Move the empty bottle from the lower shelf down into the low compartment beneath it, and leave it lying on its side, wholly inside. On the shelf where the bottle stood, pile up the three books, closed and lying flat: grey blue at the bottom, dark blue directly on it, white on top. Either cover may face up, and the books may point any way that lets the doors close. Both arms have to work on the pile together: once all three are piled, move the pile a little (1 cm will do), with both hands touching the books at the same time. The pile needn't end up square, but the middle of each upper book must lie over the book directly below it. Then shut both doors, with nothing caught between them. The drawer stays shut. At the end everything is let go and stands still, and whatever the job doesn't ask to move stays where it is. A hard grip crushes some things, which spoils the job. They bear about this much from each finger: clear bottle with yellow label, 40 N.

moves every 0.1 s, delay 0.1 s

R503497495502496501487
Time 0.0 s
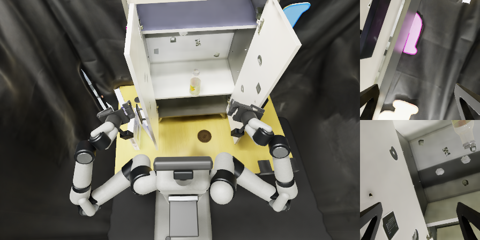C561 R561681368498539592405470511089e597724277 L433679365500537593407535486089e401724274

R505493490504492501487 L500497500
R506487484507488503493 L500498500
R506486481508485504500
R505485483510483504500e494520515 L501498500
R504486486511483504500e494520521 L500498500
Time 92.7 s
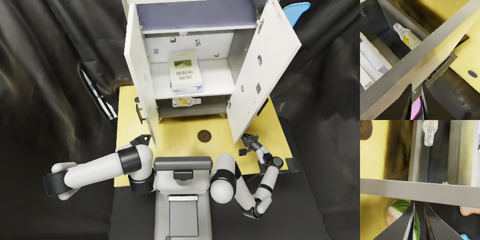C561 R585779377444525579490403523011e578753271 L455754364550549572432573497011e400666284

R468505516 L537495520501502492500
R474502513 L532495519501501494500
R474503513500501498500e482512502 L530497518501500494500
R472504514500502497500e478513502 L530497521501499494500
R472503512 L528497520501500495500e502515530
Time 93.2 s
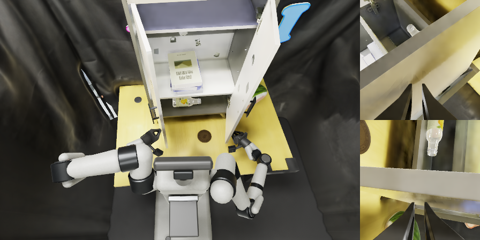C561 R571782383444527579488404524011e571757272 L469753372554543572440580498011e397675296

R472503513500501499500 L528498520501500495500e504515531
R471504515500503498500 L528496525502499496500
R472503513 L525494524502499496500
R472502515500502499500 L526496522501499496500
R474502520500504498500 L525500524501497496500
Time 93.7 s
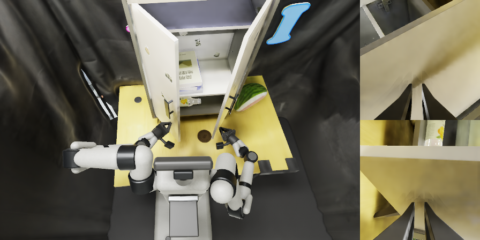C561 R556784389447527580487404524011e562762272 L482752382556538574447585498011e398684310

R475500519500503498500 L523500522501497497500
R478498522501503498500 L523499523501498497500
R479497527501504498500e481509516 L521498528501497497500
R479496525502504499500e482508515 L518498527501497498500
R481494528502504498500 L517498527501497498500
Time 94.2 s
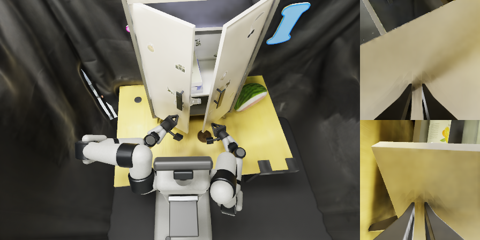C561 R545786398452529583486404525011e554765276 L493752394554534577451587496012e402694321

R484495531502505498500 L514498532501496499500
R486494529502504498500 L512498530501496499500
R489494526502503499500 L509497526502496499500
R492498523501503498500 L506499522501497499500
R493499520500503499500 L504499520501497499500e506514507
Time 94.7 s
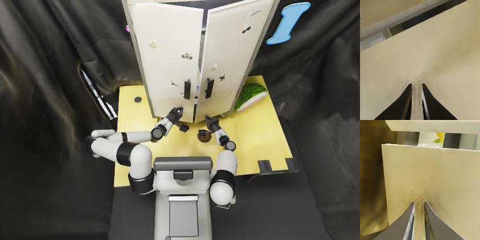C561 R537784410458528586485404523011e549767283 L498751407550532581452588495012e407700330

R493497516500502499500 L504498517e505512505
R498499510 L503501508500499500500
R498499509500502499500 L502501507
R498500509 L502498509501498500500
R495499510501502499500 L501497511
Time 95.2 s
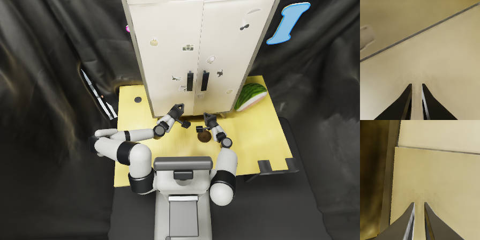C561 R534784415461528588484404524011e547768288 L500751412547531582453588494012e409704332

R497499510 L501498510
R496499509 L501498510500498499500
R497497509501502499500 L501499510
R497496508 L501499507
R498497505 L499499505
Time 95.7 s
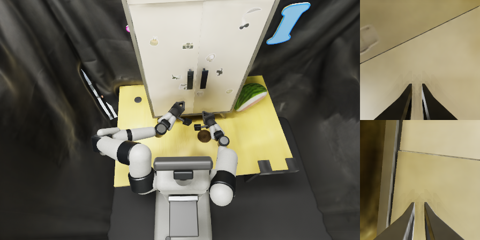C561 R533785419464529589484404524011e545768290 L500751416546530584454588493012e411706334

R501498503 L499500503
R501498502 L499500503
R501498502 L500500502
R500498502 L500499502
R500498502 L500499502
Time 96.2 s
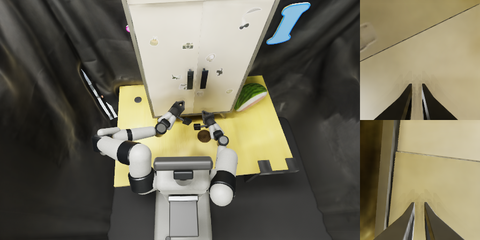C561 R532784419464528589484404524011e545768290 L500751416545530584454588493012e411706334

hold
hold
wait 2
R501500492 L501500492
R501500485 L501499485
R501500477500500500539 L502500477500500500539
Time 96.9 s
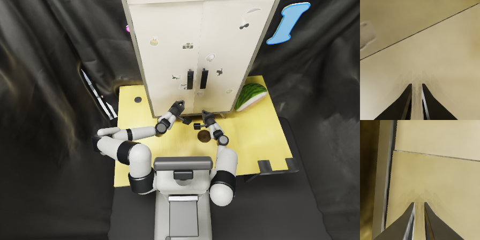C561 R532783419464527589483404523011e545768290 L500751416545530584454588493012e411706334

R501504474499499501539 L502499476500500500539
R502503476499499501526 L500499479501500501525
R500501481500499500506 L500498483501500501506
R499500484 L500499486
R500501487 L501497489
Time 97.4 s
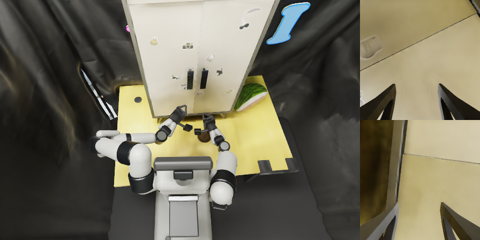C561 R533783410464527589484404523050e544768281 L501752406545531584453588493050e409705331

R501502488 L501498490
R500501489 L500498491
R499500490 L500497491
R499500490 L500497491
R500499491 L500497493
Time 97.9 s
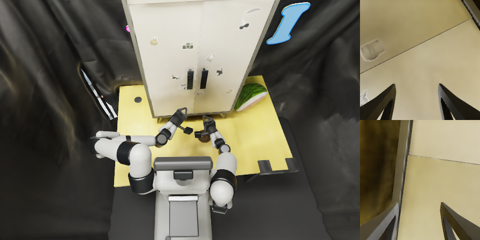C561 R533784406464528589483404523050e544767277 L501752402545531584453588493050e409705331

R500500494 L500497496
R499500496 L500497498
R499499497 L500497498
R499500497 L500497498
R499500497 L500497498
R499500497 L500498499
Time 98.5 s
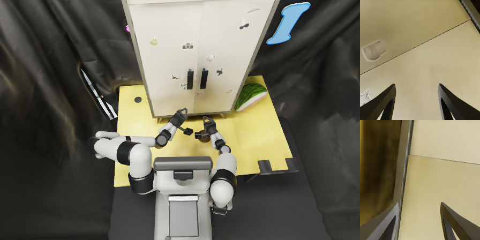C561 R534784404464528589483404523050e544767276 L501752401545531584453588493050e409705330

hold
hold
hold
hold
hold
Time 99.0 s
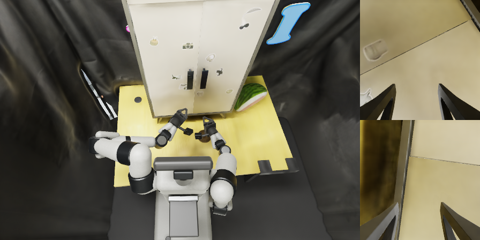C561 R533784404464527589483404523050e544767275 L501751401545530584453588493050e409704330

hold
hold
hold
hold
hold
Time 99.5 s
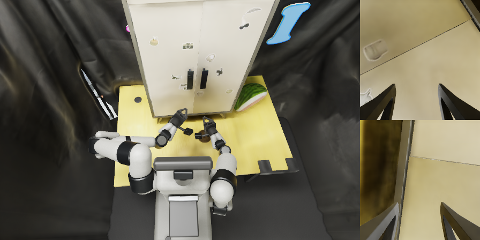C561 R533784404464527589483404523050e544767275 L501751401545530584453588493050e409704330

hold
hold
hold
hold
hold
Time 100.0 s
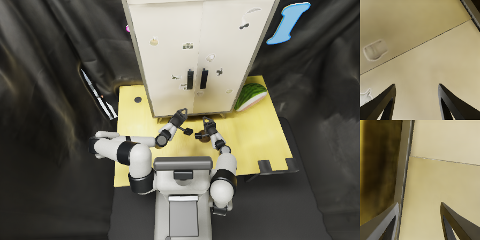C561 R533784404464527589483404523050e544767275 L501751401545530584453588493050e409704330

done
